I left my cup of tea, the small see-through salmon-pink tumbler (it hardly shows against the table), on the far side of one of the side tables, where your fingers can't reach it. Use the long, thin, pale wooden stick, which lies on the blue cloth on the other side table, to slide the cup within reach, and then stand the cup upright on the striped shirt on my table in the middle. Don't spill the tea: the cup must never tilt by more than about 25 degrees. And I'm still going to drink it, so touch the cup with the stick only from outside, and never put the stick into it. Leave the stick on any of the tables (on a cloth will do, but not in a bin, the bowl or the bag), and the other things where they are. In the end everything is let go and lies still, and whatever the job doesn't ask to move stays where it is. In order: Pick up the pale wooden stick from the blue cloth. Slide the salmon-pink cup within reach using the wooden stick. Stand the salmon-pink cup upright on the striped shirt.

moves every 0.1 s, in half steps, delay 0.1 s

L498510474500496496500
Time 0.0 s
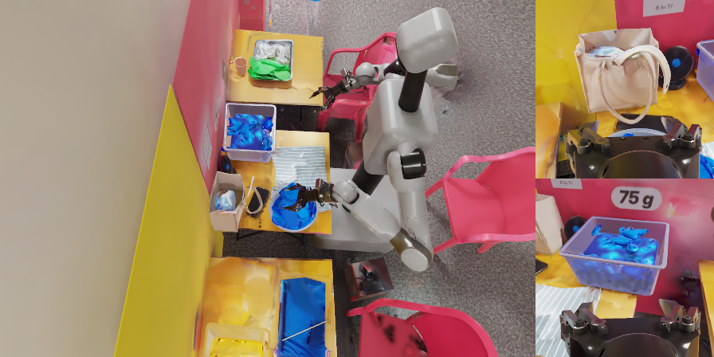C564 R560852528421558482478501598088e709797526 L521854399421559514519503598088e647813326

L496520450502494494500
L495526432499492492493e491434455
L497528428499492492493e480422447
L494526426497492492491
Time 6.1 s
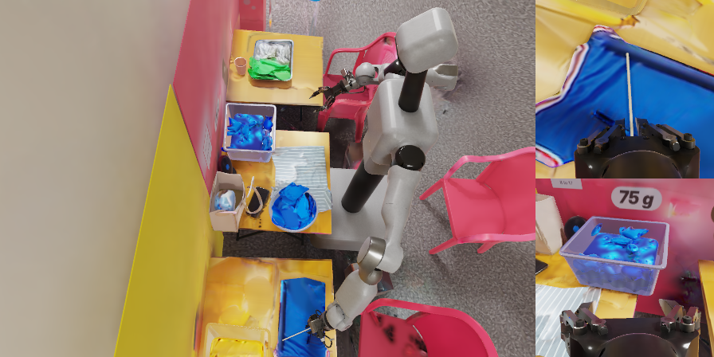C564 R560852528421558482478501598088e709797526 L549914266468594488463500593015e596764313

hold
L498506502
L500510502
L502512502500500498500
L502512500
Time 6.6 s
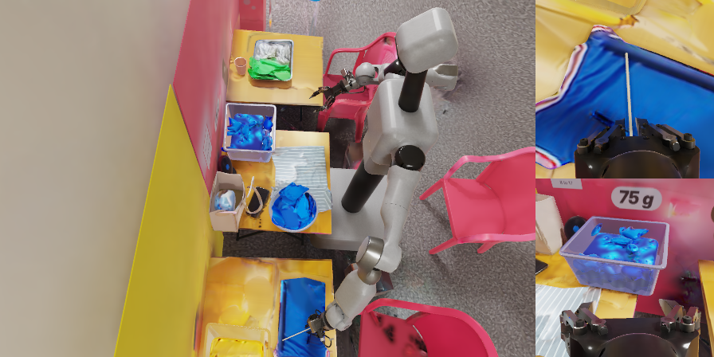C564 R560852528421558482478501598088e709797526 L548915266468594487463500593015e595765314

L500514502
L502514502e477512512
L502514500e475512512
L506516498
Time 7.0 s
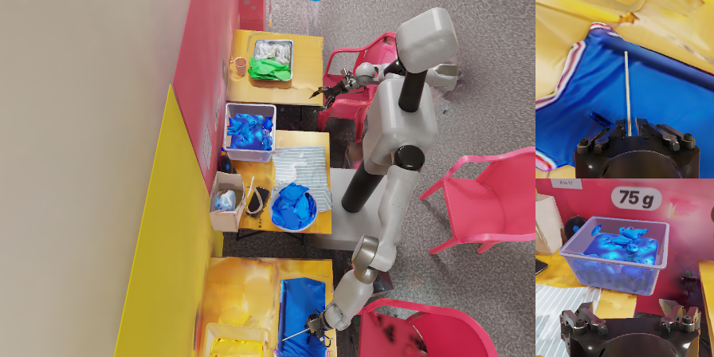C564 R560852528421558482478501598088e709797526 L547918266468594488463499593015e592767315

L500500500500500500500
L500500500
hold
hold
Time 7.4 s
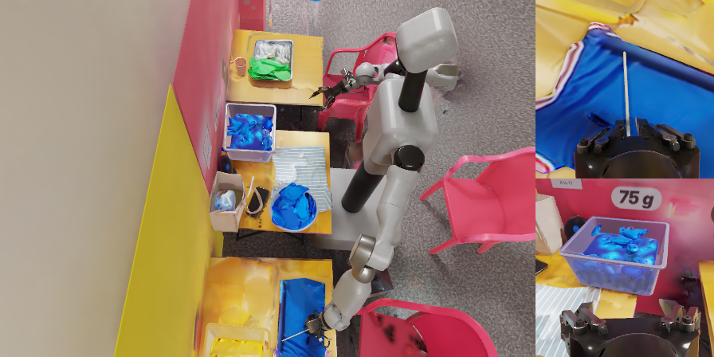C564 R560852528421558482478501598088e709797526 L547918266467594488463499593015e590768316

L504506502
L504508502
L502508502500500500486
L504506502500500500486
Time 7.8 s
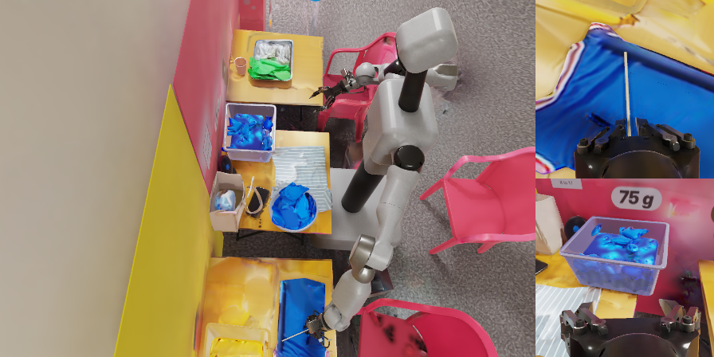C564 R560852528421558482478501598088e709797526 L546918265467594488463499593011e590769316

L506506504500500498493
L508504503
L508504503
L506504504
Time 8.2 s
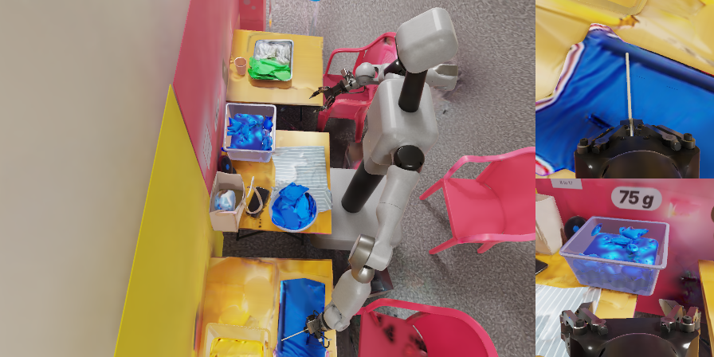C564 R560852528421558482478501598088e709797526 L546919265467593487463499593003e590768316

L506504504
L506504504
L506488504
L506472504
L504438504
L505412508e560416477
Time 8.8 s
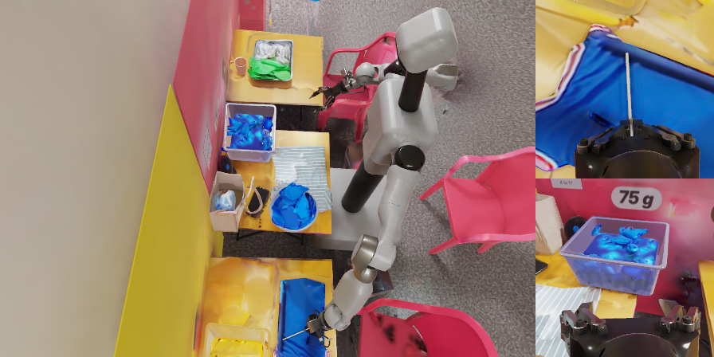C564 R560852528421558482478501598088e709797526 L547914266468594487464500593003e593764315

L501402516e575412478
L502400522
L497440518
L496480506
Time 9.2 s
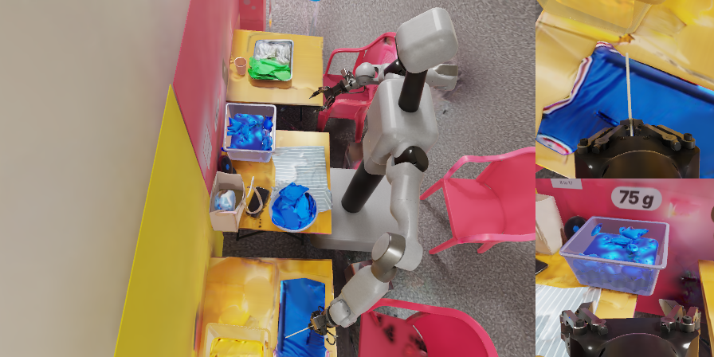C564 R560852528421558482478501598088e709797526 L549896268468594487463500593003e604748312

hold
hold
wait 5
R498500494500498500500 L502488526496510506498
R495502488500494502500 L508478548493518511498
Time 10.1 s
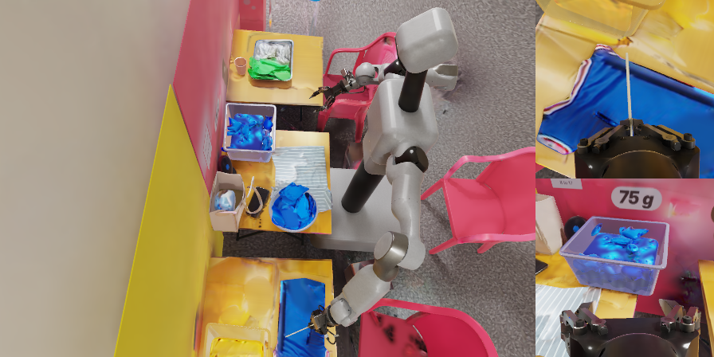C564 R560852528421558482478501598088e709797526 L548895269466593487464500593004e604745312

R493502482500492502500 L519476565493520509498
R493504482498492500500e490492531 L521474567493520509498
R491502481498492502494e491490535 L521474569493522509498
R493504482500492502494 L521476567491522509498
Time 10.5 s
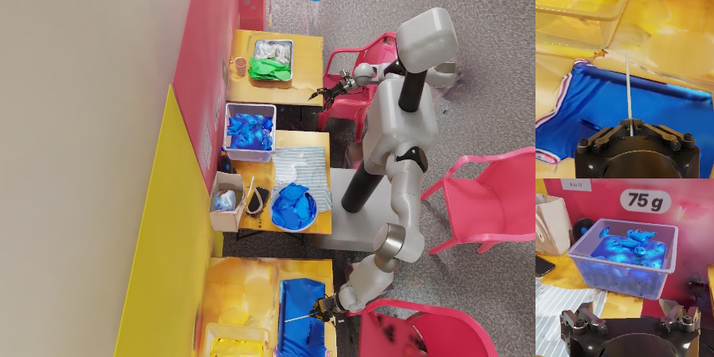C564 R559851525421557477473501596087e708796530 L549889280456589487478504598004e601737315

R495506480498492500493 L519476567491522511498
R493504481498490500500 L519476569493520511498e499476510
R491502481500490502495 L519476567493520509498e505480508
R491502481500492502500 L513476567493520511498
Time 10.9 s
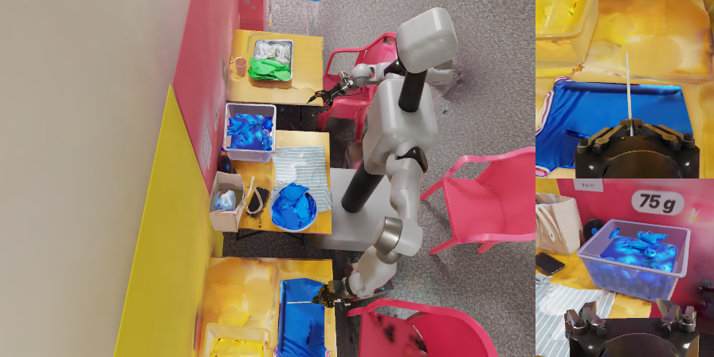C564 R557852521422556472467502594080e706796534 L552884294446584489494510599004e599731318

R491504481498492502495 L511474565491522511498
R491502481498490502500e486496529 L515478567491522509498
R493504482500490502495e484494531 L517480567491520509498e524494494
R493504481500492500500 L515482567493520511498e539496487
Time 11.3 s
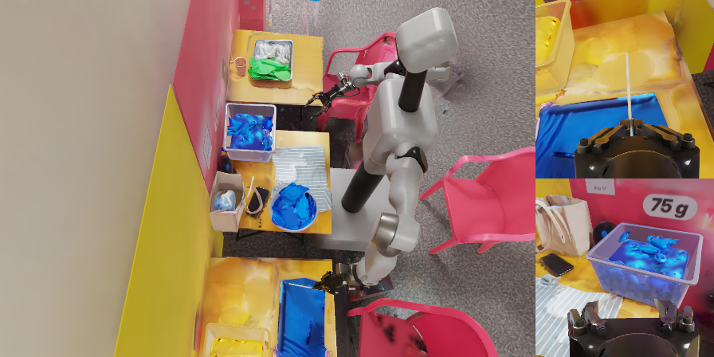C564 R555852517423554467461502592075e703797538 L553878307438578492510518598004e597729320

R493506481500492500495 L507478568495518512498
R491502481500492502500 L507476566493520511498
R493504482498492502495 L509480566491522511498e527502490
R493502481498490502500 L511482565491520511498e543506483
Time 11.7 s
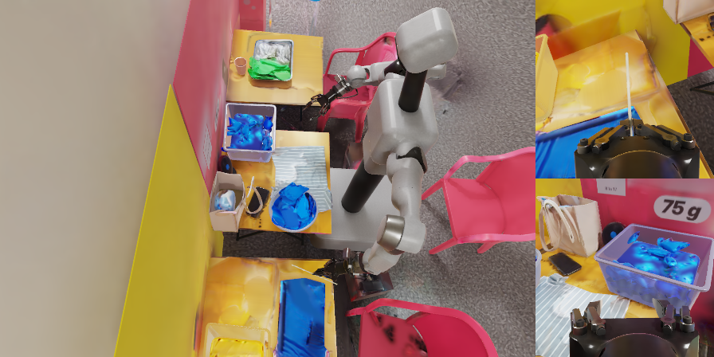C564 R554853513425554462456502590070e700797542 L553873321430571498524525594004e601729319

R491504483500490502495 L505480566493518513498
R491502483500492502500 L503480566493520513498
R491502481498492500495 L503482566491520511498
R493502481498490502500 L503482566491520511498e531512488
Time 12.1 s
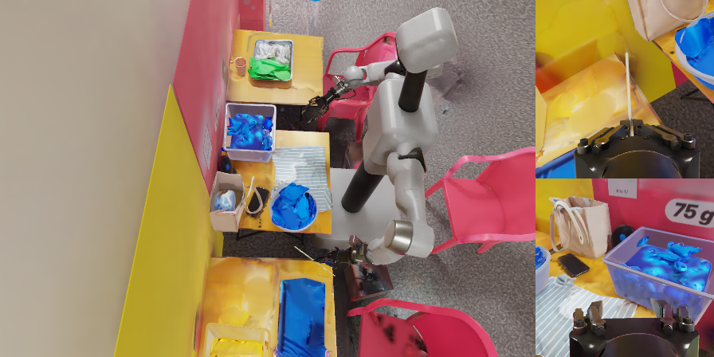C564 R552853509426552457450502587065e697798546 L554868335424564505535535587004e607731316

R493504482500490502495 L501482568493520511498e535514485
R493506482500492500500 L499482564493520511498
R491502481498492502495 L499482566491520513498
R491504481498492502500 L499484566491520513498
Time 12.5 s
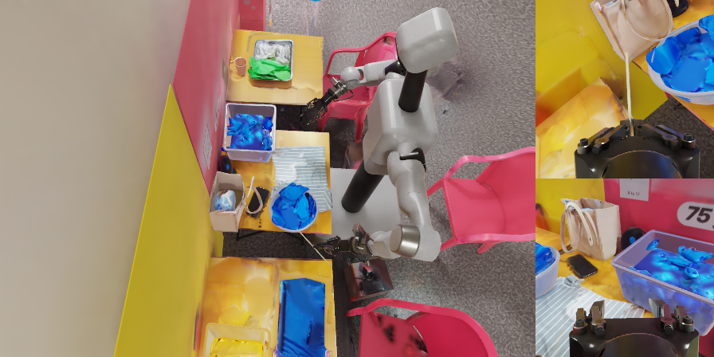C564 R550853505429551452445502583060e693800549 L553864349420558513545544578004e611733314

R491504483500492502495 L499486568493520511498
R493502481500490502500 L495482565493520511498
R493502481500490502495 L493482567493520511498
R491504483500492500500 L491484567491520513498
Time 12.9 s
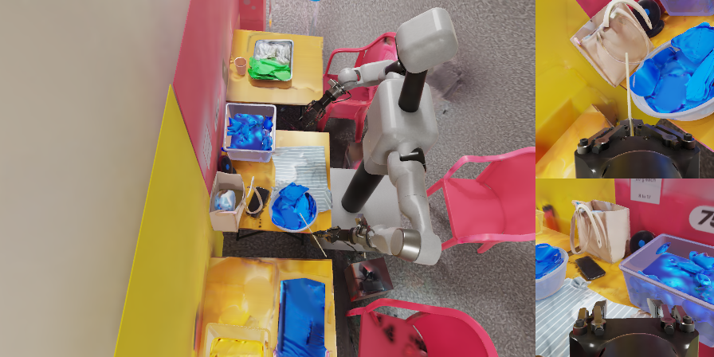C564 R549854501431550447440501580055e690801552 L553861363418553522552553567004e613738312

R491504483498492500495 L491484569491520513498
R493504481498490502500 L491486569493520511498
R493502481500490502495 L489486569493520511498
R491502483500492502500 L487486567493522513498
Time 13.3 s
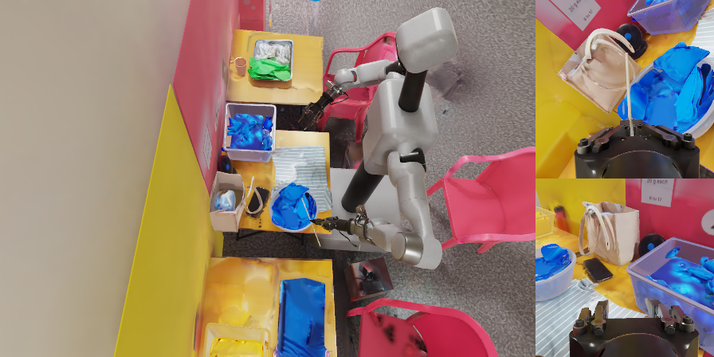C564 R547854497434549443435501576050e685803555 L551858377418547532557562554004e615743310

R491504483500492502495 L487486569493522513498
R493506482500492502500 L487488567491520513498
R493502484500492502495 L487488569493520513498
R493502484498492500500 L485488567493520511498
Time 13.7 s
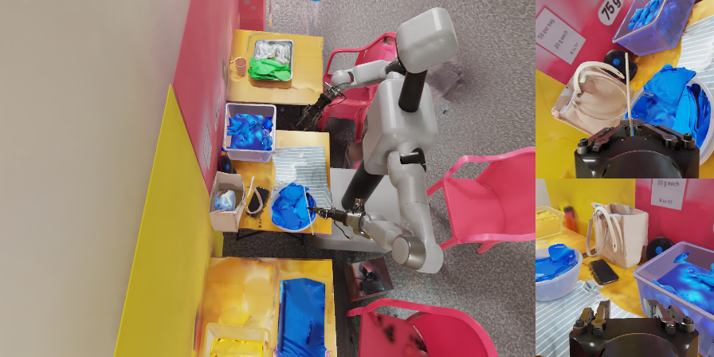C564 R545855494437548439431500572045e681804557 L549855392420542542558571540004e619750309

R495502488500494500500 L483488565491520511498
R495502490500496500500 L481486568491520513498
R498502494 L481488566493520513498
L481488566493520513498
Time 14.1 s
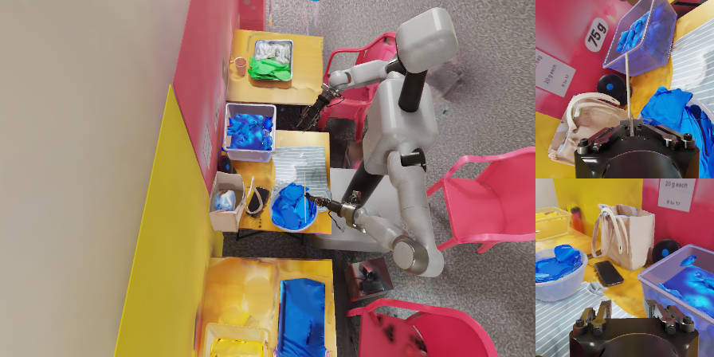C564 R544855491439547436428500569042e678805559 L546853406423539551557578526004e623759307

L479490564491518513498
L477492562491518511498
L477492562493518511498
L475492562493518513498
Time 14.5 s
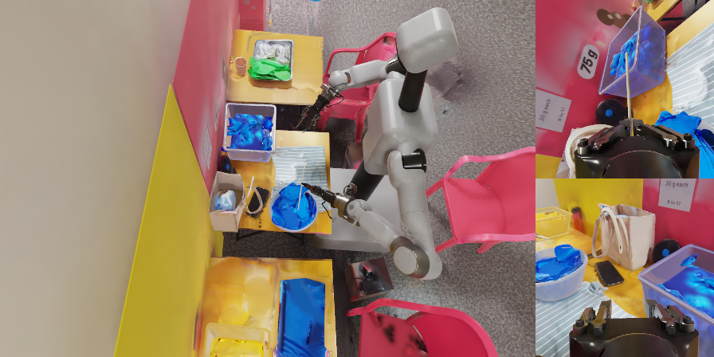C564 R544855491439547436428500569042e678805559 L543852420429536560554583513004e627771308

L475494562493518513498
L472494560491518513498
L473496562491518511498
L473498564493518511498
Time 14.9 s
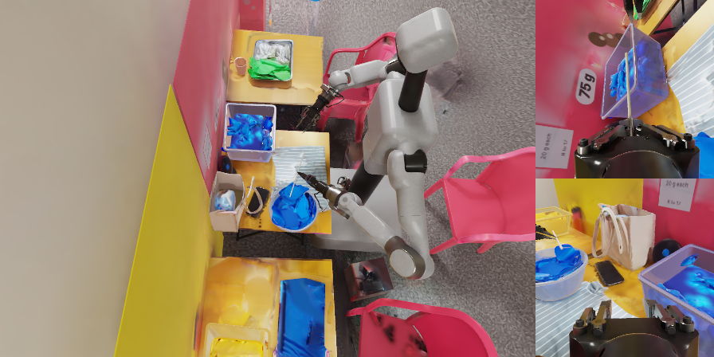C564 R544855491439547436428501569042e678805559 L538850434435534568547588500004e628786310

L473498562493520511498
L472500560491518511498
L470498560491518513498
L475500564493518511498
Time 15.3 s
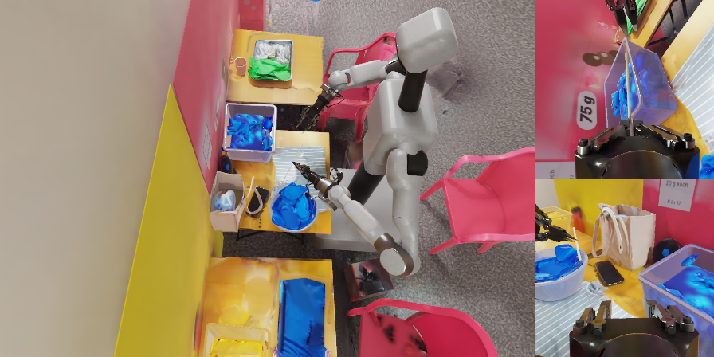C564 R544855491439547436428501569042e678805559 L534849447442534574538592488004e623800316

L471502562493518511498
L472504560493518509498
L480504534494510504498
L484504529494508504498
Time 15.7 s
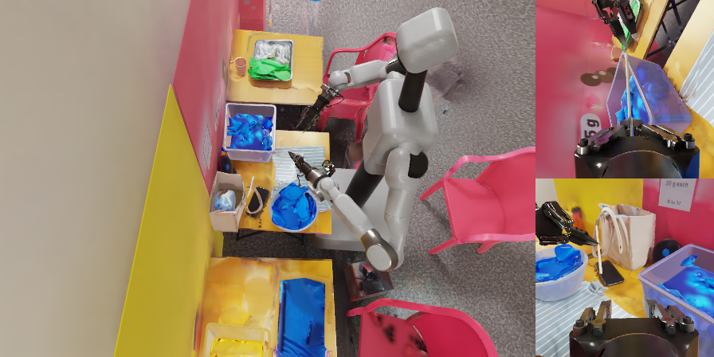C564 R544855491439547436428501569042e678805559 L529849459450533580530593480004e615811323

L486508533494510504498e476530526
L485504535496510506498
L486506523496506504498
L489506517496506502498
